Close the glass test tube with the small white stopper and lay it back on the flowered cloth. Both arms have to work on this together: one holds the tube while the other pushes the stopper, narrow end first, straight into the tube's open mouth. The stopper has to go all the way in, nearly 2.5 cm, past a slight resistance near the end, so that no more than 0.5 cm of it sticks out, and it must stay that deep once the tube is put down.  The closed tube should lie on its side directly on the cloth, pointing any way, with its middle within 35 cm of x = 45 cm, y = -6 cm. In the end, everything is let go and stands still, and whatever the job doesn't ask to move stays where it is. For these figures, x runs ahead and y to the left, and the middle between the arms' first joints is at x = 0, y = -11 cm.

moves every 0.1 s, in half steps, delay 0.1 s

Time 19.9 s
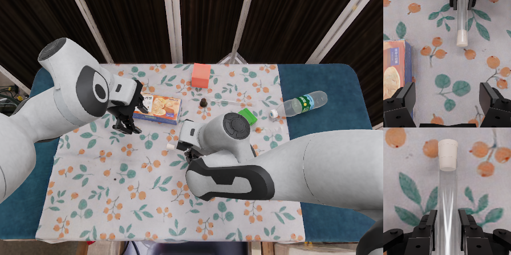C568 R500702309466593509525500597019e569564243 L464671324535593493475502403065e437550227

R514540517 L466488483496504500515
R516528518 L465488485496504500506
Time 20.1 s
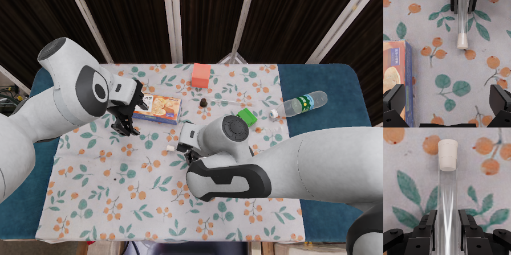C568 R499705309465593509525500597019e569565245 L464671324535593493475501403082e437550227

R519522517 L465488485
R519518517 L470488489
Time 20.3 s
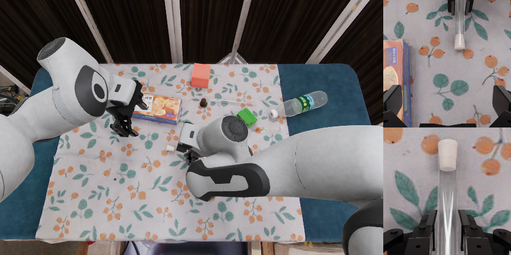C568 R499706309465593509525500597019e569566246 L463671324535593491475500403085e437550227

R520518515 L479488493
R518518514 L491492496
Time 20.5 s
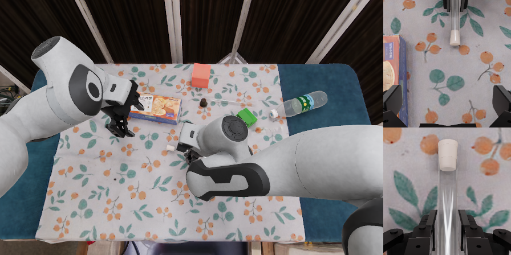C568 R499706309465593509525500597019e569566247 L460670323535593490475499403085e436550226

R515516511 L500498496
R508512508 L503502497
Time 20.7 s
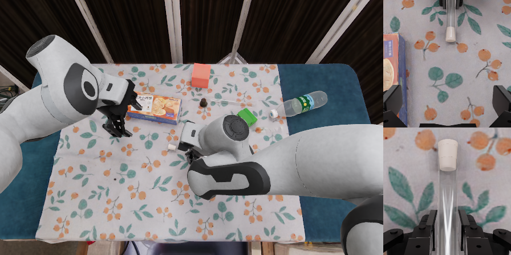C568 R501707310466593509526500596019e569567247 L459669323535593490474500403085e436550226

R503506503 L503504497
L503504497
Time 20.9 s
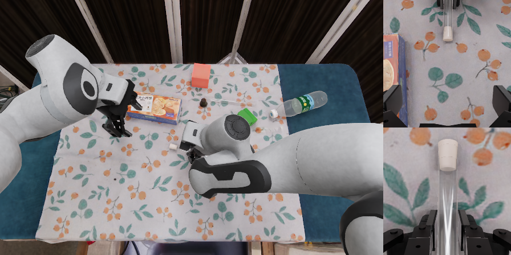C568 R502708311466593509527501596019e569568248 L459668323535593490474500403085e435550226

L503504499
L503504499
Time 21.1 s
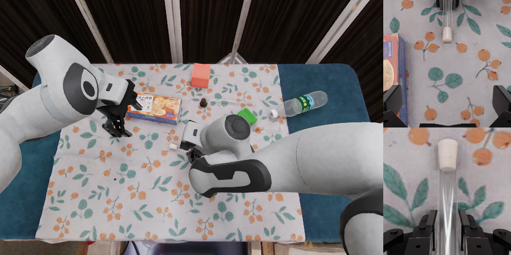C568 R502708311465593509527501596019e570568248 L459668323535593490474500404085e435550226

L503504499
L504504500
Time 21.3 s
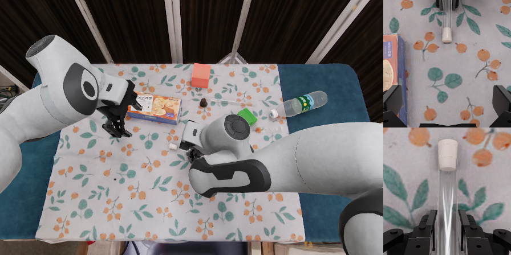C568 R501708311465593509527501596019e570568248 L459669322535593490474500404085e436550226

hold
hold
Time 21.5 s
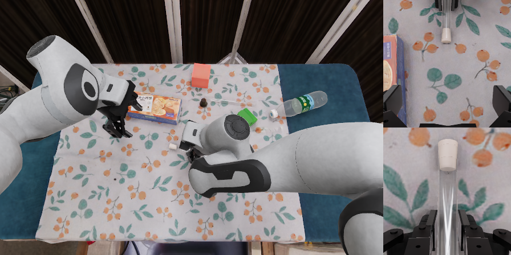C568 R501708311465593509527501596019e570568248 L459669322535593490473499404085e436550226

hold
hold
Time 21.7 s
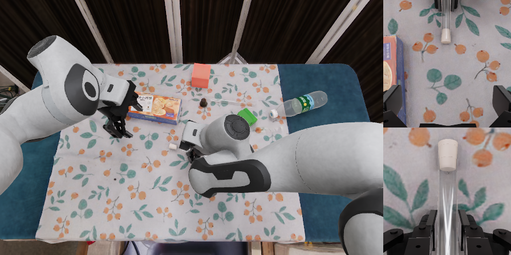C568 R501708311465593509527501596019e570568248 L460669322535593490473499404085e436550226

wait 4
R503496499501500498520
R503496499501500498520
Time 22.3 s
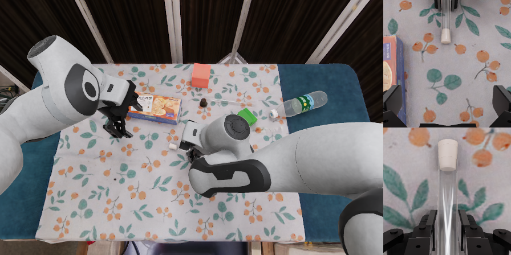C568 R501708311465593509527501596019e570568248 L460669322535593490473499404085e436550226

R502498496501500498520
R502498496500500500512
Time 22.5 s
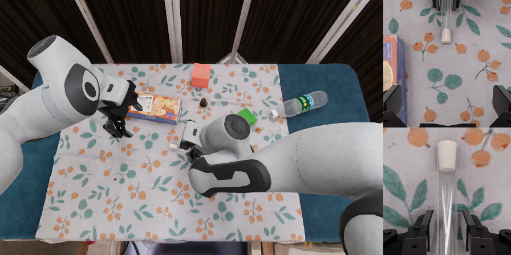C568 R501708312465593510527500596031e569568248 L459669322535593490473500404085e436550226

R505490493
R509480491
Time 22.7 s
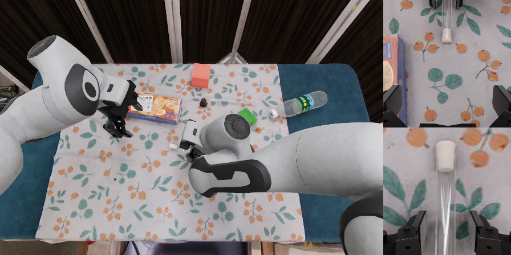C568 R502707312466593510527500596039e569568248 L459669322535593490473500404085e436550226

R521446487
R533414484
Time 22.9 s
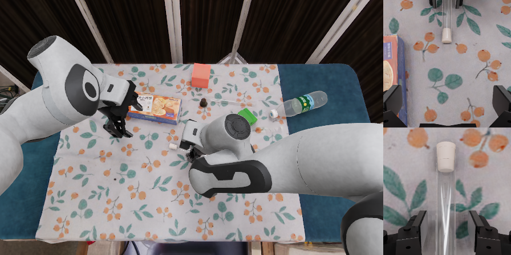C568 R502706312465593510527500596038e570567247 L459669322535593490473500404085e436550226

R547392482498498499540
R557384479497498497540
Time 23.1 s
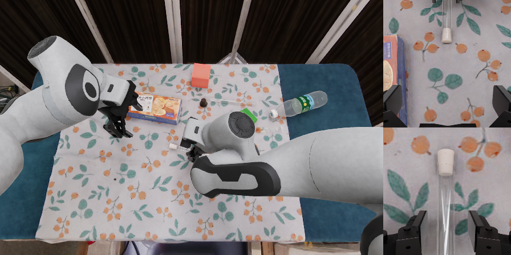C568 R502702312464593511528500596038e572565244 L459669322535593490473500404085e436550226

R552408477498496495540
R541434477498496495535
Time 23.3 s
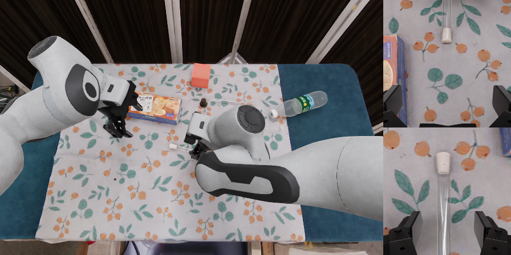C568 R506691311464593511529500596054e577559235 L459669322535593490473500404085e436550226

R524466480499496497527
R511484485498494499518
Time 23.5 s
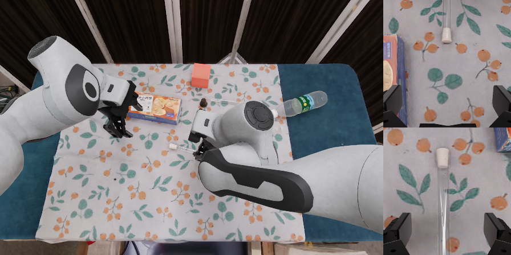C568 R509686310466593511529499596071e577556230 L459669322535593490473500404085e436550226

R504492491498494499510
R502494495497494501500
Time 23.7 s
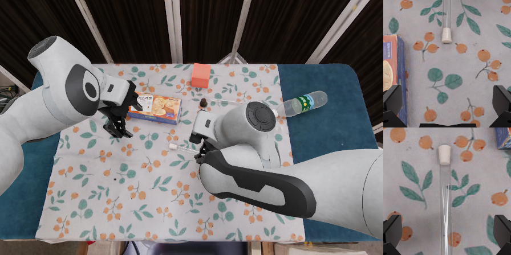C568 R510685309466594511529499596084e577555228 L459669322535593490473500404085e436550226

R503494499
R503494499
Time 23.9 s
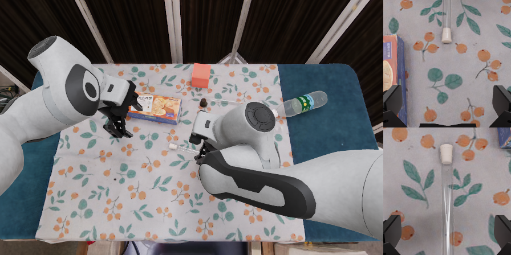C568 R510685308467594510529500596085e577555228 L459669322535593490473500404085e436550226

R502494501
R501494503
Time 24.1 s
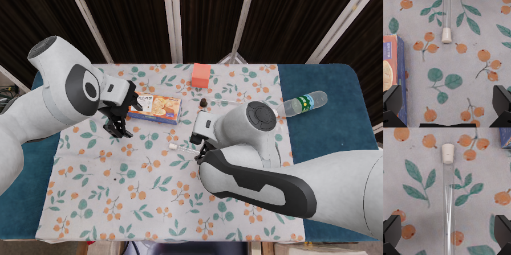C568 R510685308466594510528500596085e577555227 L459669322535593490473500404085e436550226

R498496504
R498496504
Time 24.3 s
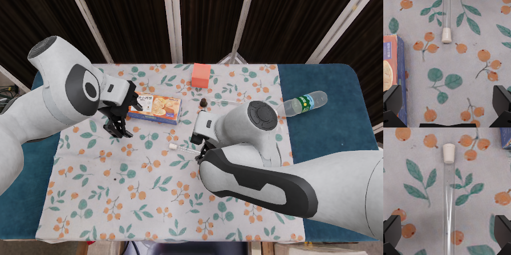C568 R510685308466594509527500596085e577555227 L459669322535593490473500404085e436550226

R498498504
R498498504
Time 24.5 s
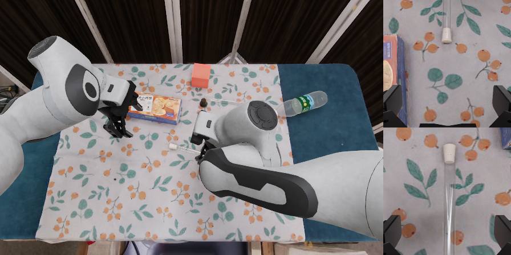C568 R510685308466594509527500596085e577555227 L459669322535593490474500404085e436550226

R500498504
hold
hold
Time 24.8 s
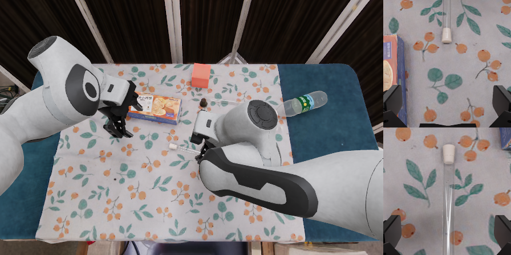C568 R510684308466594509527500596085e577555227 L459669322535593490474500404085e436550226

hold
hold
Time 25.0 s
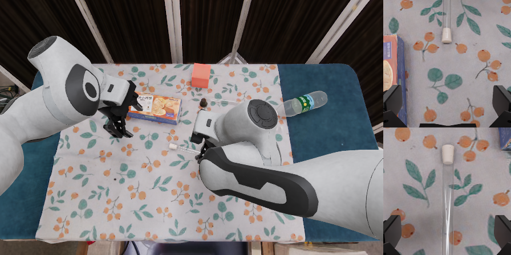C568 R510684309466594509527500596085e577555227 L459669322535593490474500404085e436550226

hold
hold
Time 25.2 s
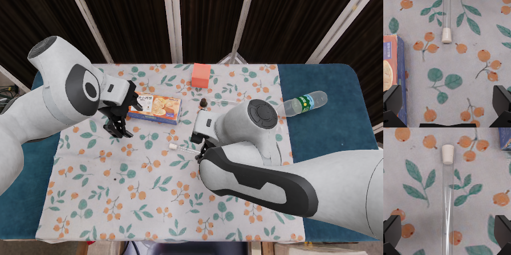C568 R510684309466594509527500596085e577555227 L459669322535593490474500404085e436550226

hold
hold
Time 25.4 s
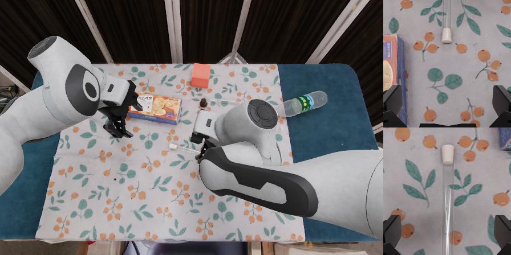C568 R510684309466594509527500596085e577555227 L459669322535593490474500404085e436550226

hold
hold
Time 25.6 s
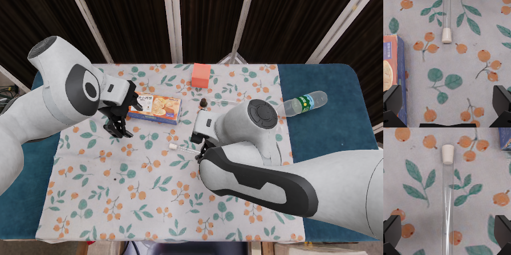C568 R510684309466594509527500596085e577555227 L460669322535593490474500404085e436550226

hold
hold
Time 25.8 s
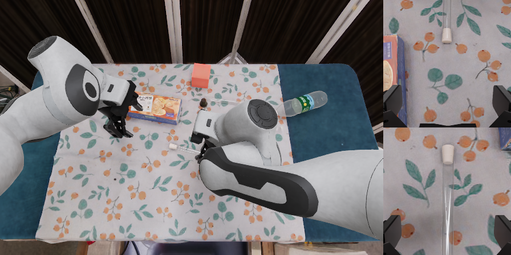C568 R510684309466594509527500596085e577555227 L460669322535593490474500404085e436550226

hold
hold
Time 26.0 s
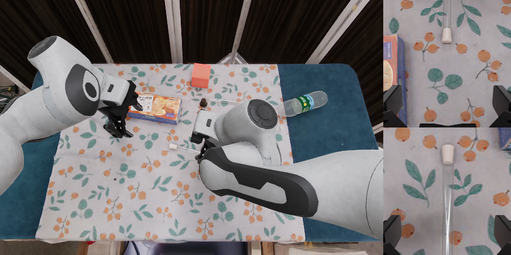C568 R510684309466594509527500596085e577555227 L460669322535593490474500404085e436550226

done
